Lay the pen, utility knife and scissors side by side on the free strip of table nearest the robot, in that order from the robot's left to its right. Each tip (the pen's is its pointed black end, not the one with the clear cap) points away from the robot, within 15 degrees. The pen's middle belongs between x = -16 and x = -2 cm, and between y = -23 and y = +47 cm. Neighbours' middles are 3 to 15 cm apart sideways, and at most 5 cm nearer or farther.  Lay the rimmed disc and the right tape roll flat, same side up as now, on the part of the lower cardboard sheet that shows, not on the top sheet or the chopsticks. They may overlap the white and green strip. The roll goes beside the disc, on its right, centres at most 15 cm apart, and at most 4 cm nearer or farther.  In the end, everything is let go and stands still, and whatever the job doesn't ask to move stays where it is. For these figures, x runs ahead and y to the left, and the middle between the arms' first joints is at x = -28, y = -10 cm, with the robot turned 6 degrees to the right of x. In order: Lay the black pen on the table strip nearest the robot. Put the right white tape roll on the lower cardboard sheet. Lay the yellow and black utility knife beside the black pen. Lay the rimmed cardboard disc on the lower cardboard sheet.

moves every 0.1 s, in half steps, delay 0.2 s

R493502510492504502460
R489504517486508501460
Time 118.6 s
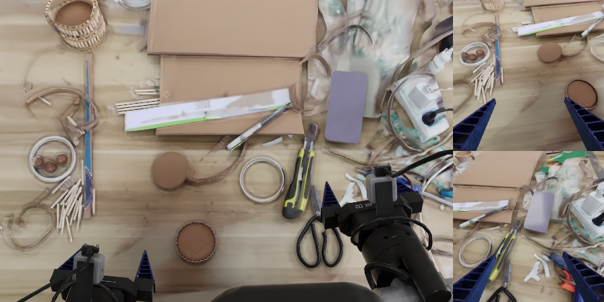C575 R559759309484557581598503517104e576717189 L452763278510560579599498489104e443697160

R480500533480512503460e490534580
R476504541472516503460e496536612
R470502546472516501468
R466502546470516504484
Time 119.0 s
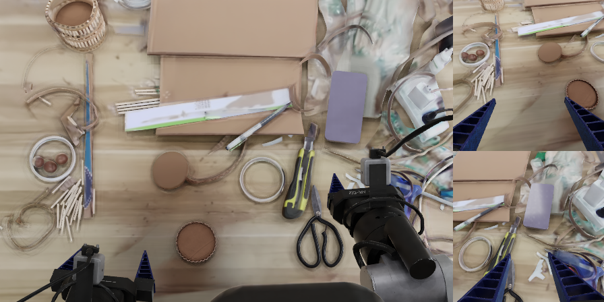C575 R557761312490568572599506508050e573722200 L452763278510560579599498489104e443697160

R466504542468518504500e487504636
R472504543470518502500e499490632
R470506540470514500500
R466506538468518502500
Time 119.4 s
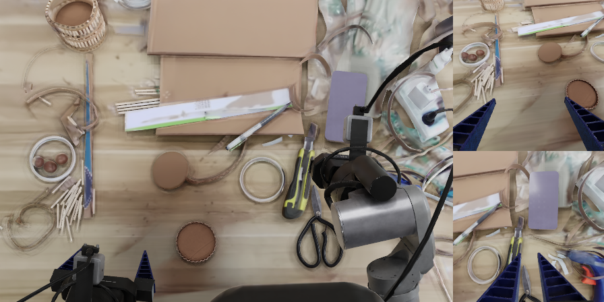C575 R551763320496583555599509493027e568725227 L452763278510560579599498489104e443697160

R464506536472520507500e481464603
R464508534475522511500e493462588
R470510530479524513500
R462508528483526519500
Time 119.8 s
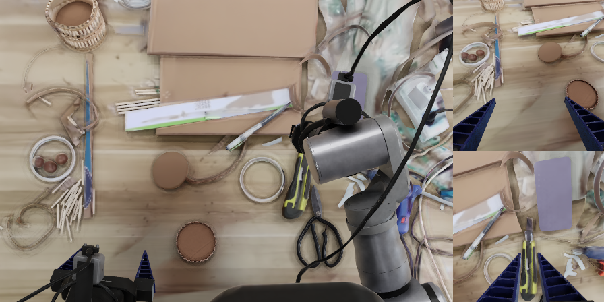C575 R543765328499593536597510477027e563719249 L452763278510560579599498489104e443697160

R457508524485528521500
R457508524485528521500e502468546
R455510522485528521500e510466547
R467510524485526515500
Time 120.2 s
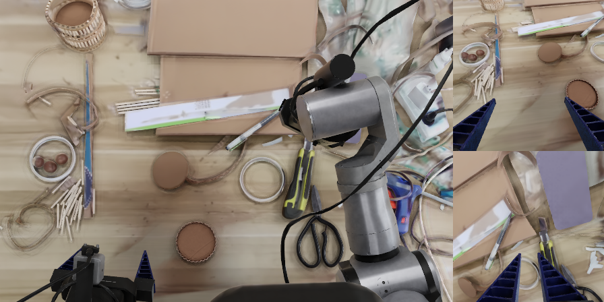C575 R535766333492597525588519456027e558713260 L452763278510560579599498489104e443697160

R457510520483526519500
R457508518485526519500
R473506511491516512500e511478523
R476506507491512510500e519482521
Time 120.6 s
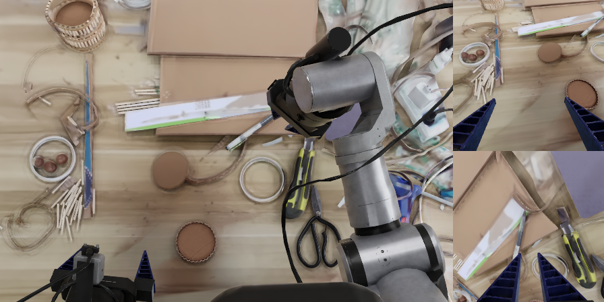C575 R527768338482597517574524437027e558706268 L452763278510560579599498489104e443697160

R487508509492514508500
R482506509493514510500
R486506507494512508500
R488508503496506506500e511486513
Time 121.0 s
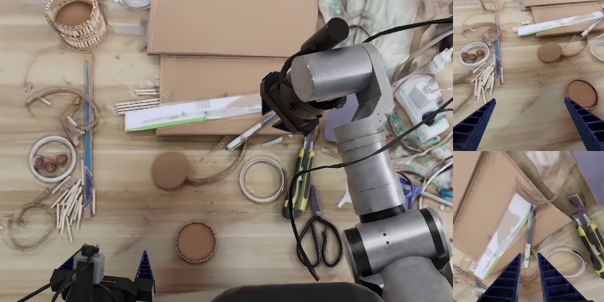C575 R522770340476596513564526428027e559702272 L452763278510560579599498489104e443697160

R492508502498504506500e518490509
R504514502498504502500
R498512502496506502500
R498510502496506502500
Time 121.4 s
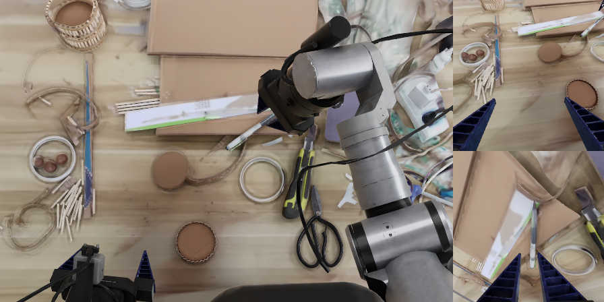C575 R520771340472595512559526424027e560700274 L452763278510560579599498489104e443697160

R496506502
R496504500e512496503
R496500500e514498503
R506502500
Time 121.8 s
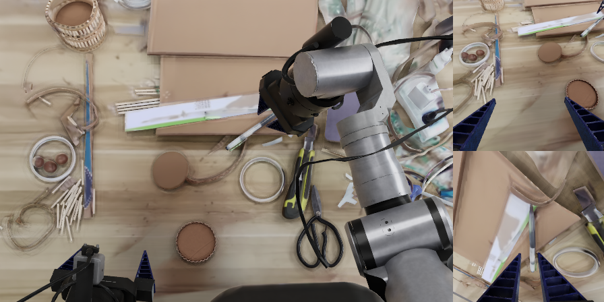C575 R520773341472595511557525422027e560699275 L452763278510560579599498489104e443697160

R500500500
hold
hold
hold
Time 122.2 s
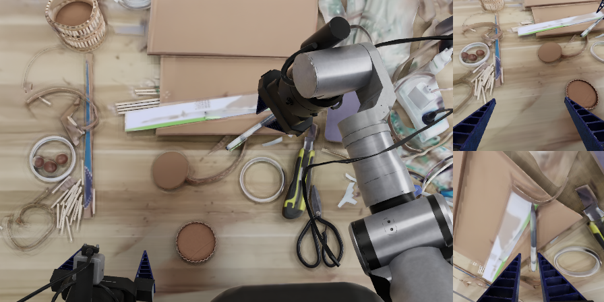C575 R519773341472595511557526422027e561699275 L452763278510560579599498489104e443697160

hold
hold
hold
hold
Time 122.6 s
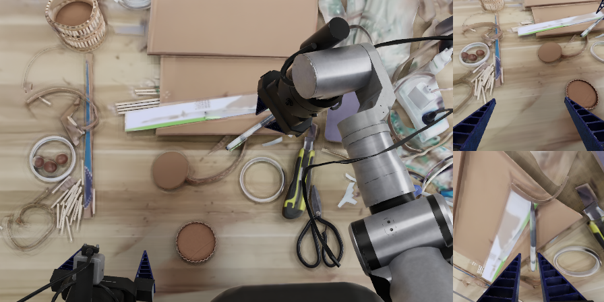C575 R519773341472595510557525422027e561699275 L452763278510560579599498489104e443697160

R504504502
R504508502
R504512500
R502506502
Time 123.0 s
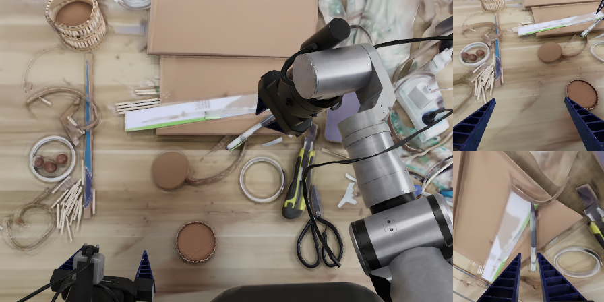C575 R519774341472595511557525422027e561699275 L452763278510560579599498489104e443697160

R500506500
R500508502e512496505
R500510500e514494505
R508508500
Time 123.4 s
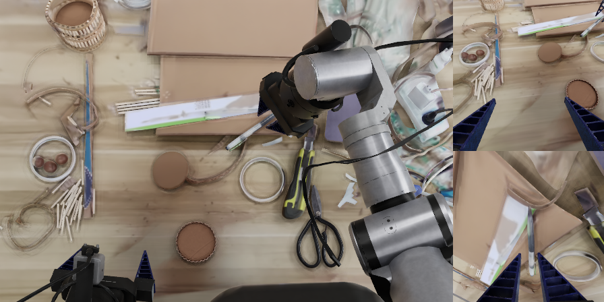C575 R520776341472595511557525422027e561699275 L452763278510560579599498489104e443697160

R500508500
R500510502
R498508500
R494506500
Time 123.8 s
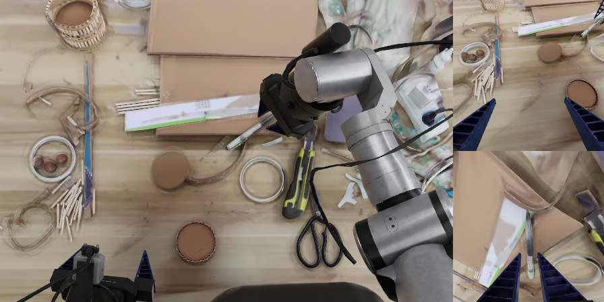C575 R520778341472595511556525421027e563698276 L452763278510560579599498489104e443697160

R494506500
R496506498e508496502
R496506498e508496502
R506508500
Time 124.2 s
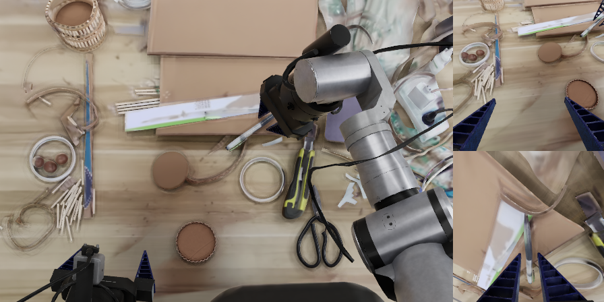C575 R520780341471595511556526421027e562697276 L452763278510560579599498489104e443697160

R500500500
R500500500
hold
hold
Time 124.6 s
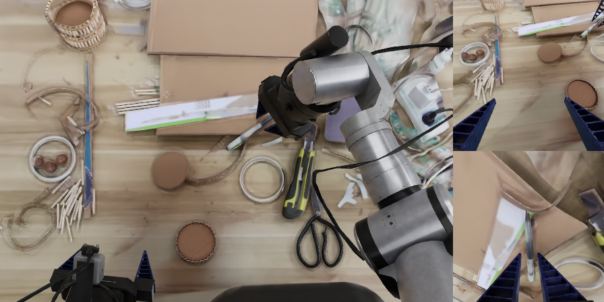C575 R519780341471595511556526421027e563697277 L452763278510560579599498489104e443697160

hold
R500502500500500500483
R500504500500500500483
R498502500500500500480
R498500500500500502488
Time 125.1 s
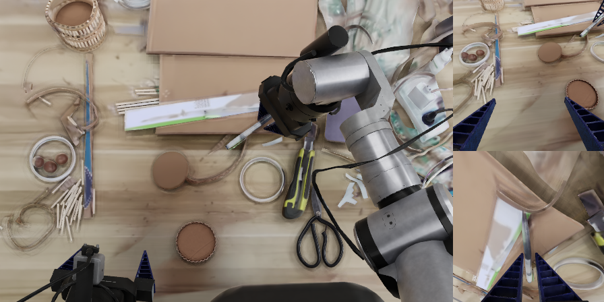C575 R520780341472595510556525421016e563696277 L452763278510560579599498489104e443697160

R498500500500500502490
R498500500500500500490
R500500498500500500490
hold
